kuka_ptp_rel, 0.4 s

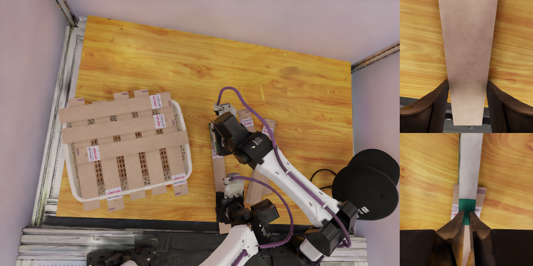R joints 38 126 103 -52 5 25, 362 -25 51, 26 9 -96, 22 -98 -3, 4. L joints -69 117 80 -50 -14 -72, 143 -41 17, 24 3 -97, 7 -100 -2, 43. Camera 302 198 827, 13 -19 -97, -2 -98 19

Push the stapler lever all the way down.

R: PTP_REL {A1 -0.15, A2 -0.52, A3 -1.51, A4 1.87, A5 -0.35, A6 -0.18}
R: GRIP(4.3)
L: GRIP(0.1)
